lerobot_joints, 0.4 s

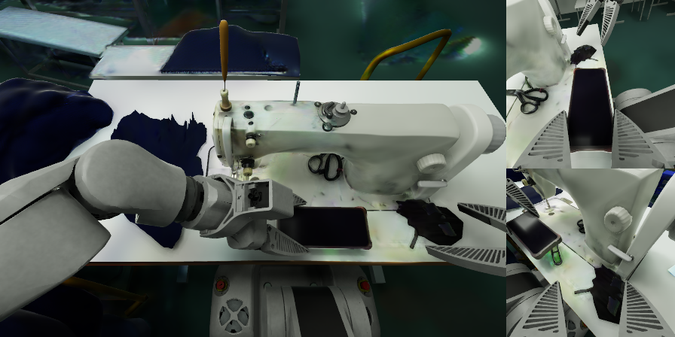R joints -110 -57 5 -125 34 -46 23, 448 -218 79, 50 43 -75, 67 -74 2, 108. L joints 62 54 45 -99 -12 10 -54, 453 55 69, 10 -70 -71, -99 0 -13, 80. Camera 304 145 531, 51 0 -86, 1 -100 0
{"right_j1.pos": -109.6, "right_j2.pos": -56.6, "right_j3.pos": 4.9, "right_j4.pos": -124.9, "right_j5.pos": 33.9, "right_j6.pos": -45.9, "right_j7.pos": 22.9, "right_grip.pos": 90, "left_j1.pos": 62.3, "left_j2.pos": 53.8, "left_j3.pos": 45.3, "left_j4.pos": -98.7, "left_j5.pos": -12.4, "left_j6.pos": 9.8, "left_j7.pos": -53.6, "left_grip.pos": 66}

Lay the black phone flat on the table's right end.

{"right_j1.pos": -98.4, "right_j2.pos": -64.2, "right_j3.pos": -6.6, "right_j4.pos": -120.8, "right_j5.pos": 27.9, "right_j6.pos": -35.6, "right_j7.pos": 35.3, "right_grip.pos": 91, "left_j1.pos": 62.3, "left_j2.pos": 53.8, "left_j3.pos": 45.3, "left_j4.pos": -98.7, "left_j5.pos": -12.4, "left_j6.pos": 9.8, "left_j7.pos": -53.6, "left_grip.pos": 32}
